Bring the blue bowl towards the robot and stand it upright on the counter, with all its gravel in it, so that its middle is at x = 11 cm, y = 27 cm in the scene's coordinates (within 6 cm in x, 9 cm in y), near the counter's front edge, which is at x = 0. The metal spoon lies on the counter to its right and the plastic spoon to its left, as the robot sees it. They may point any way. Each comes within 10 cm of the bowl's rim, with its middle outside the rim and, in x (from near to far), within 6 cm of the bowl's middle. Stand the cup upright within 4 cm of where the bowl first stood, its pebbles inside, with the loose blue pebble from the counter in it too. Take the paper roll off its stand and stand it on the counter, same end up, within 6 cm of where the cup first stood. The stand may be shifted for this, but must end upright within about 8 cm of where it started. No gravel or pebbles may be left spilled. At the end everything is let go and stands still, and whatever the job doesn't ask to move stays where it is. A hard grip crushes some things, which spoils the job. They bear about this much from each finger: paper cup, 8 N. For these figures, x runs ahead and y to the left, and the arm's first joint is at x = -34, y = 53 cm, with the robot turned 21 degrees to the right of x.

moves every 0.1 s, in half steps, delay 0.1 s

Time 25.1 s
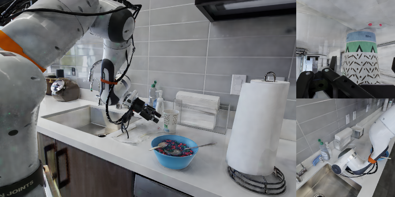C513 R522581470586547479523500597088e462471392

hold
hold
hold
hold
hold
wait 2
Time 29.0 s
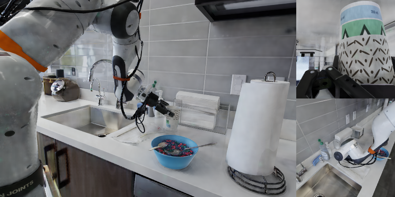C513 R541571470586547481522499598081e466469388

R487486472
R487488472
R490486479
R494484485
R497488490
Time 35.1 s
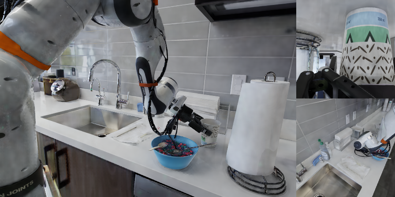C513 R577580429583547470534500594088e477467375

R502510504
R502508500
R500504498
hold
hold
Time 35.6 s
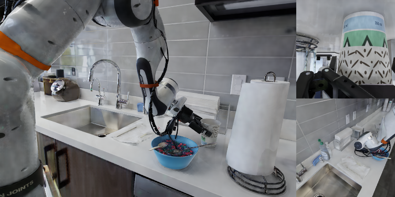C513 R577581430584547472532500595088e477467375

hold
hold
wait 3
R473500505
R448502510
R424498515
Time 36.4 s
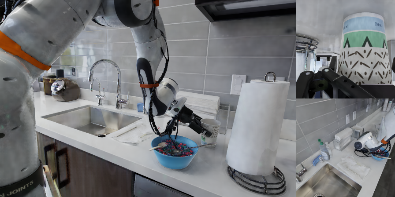C513 R575582431583548473531499595088e476467376

R407488517
R418478513496502496500
R417476504499506506494
R416476494504508519494
R419478485508508531489
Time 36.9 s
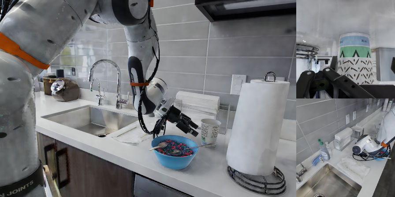C513 R561583436582552475531498595082e473463376

R421482483511506542493
R424484477513504546488
R426486475515504548493
R424488477514504550488
R422490479514504550493
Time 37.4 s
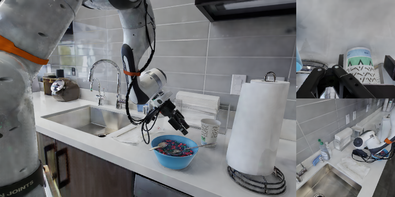C513 R549583436566572478534497594067e470457370

R422492481515502548488
R421492483515502548493
R421494483515502548486
R421494483515502548491
R423492485515502548485
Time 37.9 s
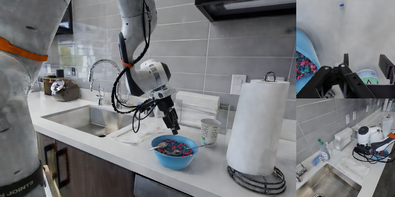C513 R536584435539591487538498593050e469451361

R423492485517502548493
R425492487517502548485
R427494486517502546492
R445494488512500532494
R463508490508500519500
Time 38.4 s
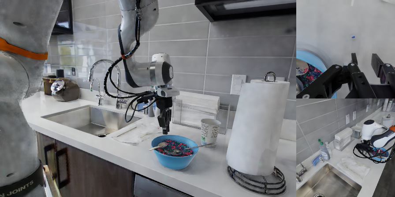C513 R522584434507600498540499592030e469449355

R475518491503498510500
R477524493501498508500
R482524496501500508500
R488524499501500508500
R492524499501500508500
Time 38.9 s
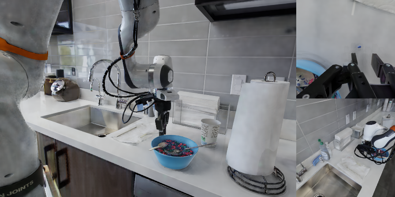C513 R519587433503600499540499592030e470449353

R494524499501500506500
R496524498501500506500
R496522498
R498516498
R500512498
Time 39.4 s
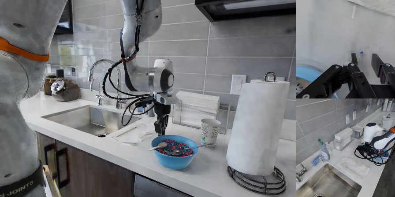C513 R518591433501600500540499592030e472451354

R500508498
R500504498
R500504500
hold
hold
hold
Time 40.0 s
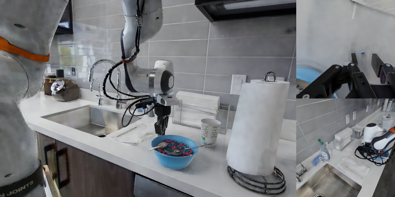C513 R518591432501600500540500592030e473451354

hold
hold
hold
hold
hold
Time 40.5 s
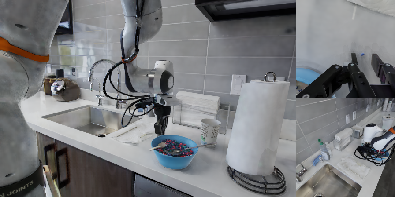C513 R518591433500600500540500592030e473451355

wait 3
R500504500
R500510502
R500518504
R499522506
R501522506
R503518506
R505516505
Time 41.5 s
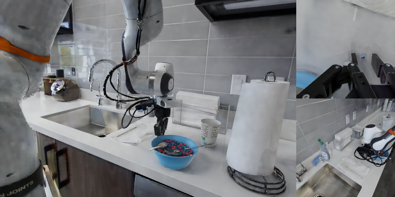C513 R517594433499600500540501592030e474452356

R505514505
R506512503
R506512503
R506512503
R506514503
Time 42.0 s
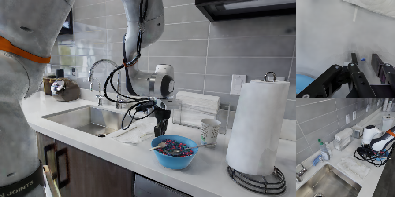C513 R517596433498600500540501592030e475453356

R504514502
R504514500
R504518500
R502518500
R502518500500502498470
R502516500500502498470
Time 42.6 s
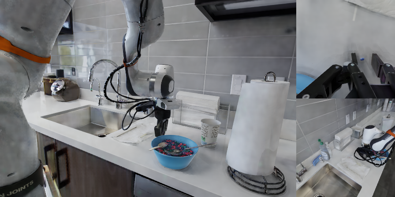C513 R518596434499600500539501592029e475453357

R500516498500502498473
R499516494498502498483
R499516494498502498491
R499516494498502498495
R499516494500502500495
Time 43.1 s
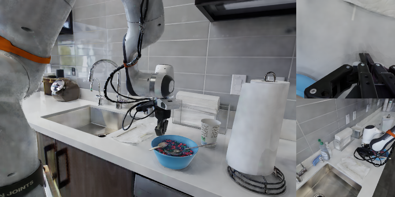C513 R518596434500600500539500592005e475454357

R499516494500502500495
R497516494
R499516494
R497516494
R497516494
R497516494
R497516494
R497516494
R497518494
R500500500
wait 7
R514458500500498500495
R527416497500496498495
R561388493500492498495
R588370484496486496495
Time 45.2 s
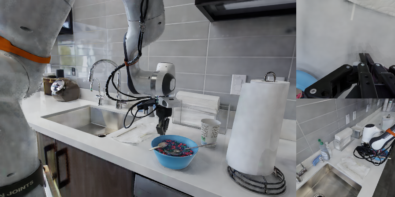C513 R522590436500600502539499592005e474452355

R605368480497484494495
R607372480497482494495
R607384482496482496495
R608392486496482498495
R602420490496484500495
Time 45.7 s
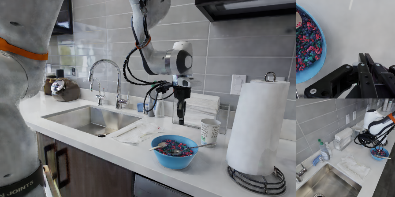C513 R545568432506600499531499595005e472450352

R596444491498484500495
R589470496500486502495
R567488498500488502495
R561496499500490502495
R554498500498490502495
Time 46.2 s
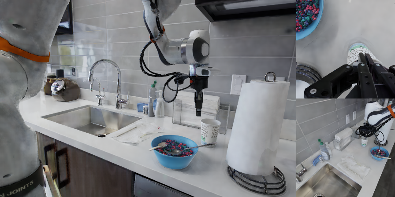C513 R559561431507600500525499597005e475452351

R551496498496490500495
R546494499496492500495
R540494501496492498495
R534494500496492498495
R528494499496492498495
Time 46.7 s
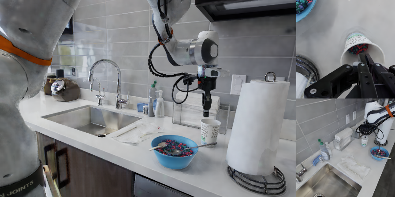C513 R568562430507600500523498597005e480457352

R527494497496494500495
R525492497496494500495
R525492497496494500495
R520492498496494500495
R514494498496494500495
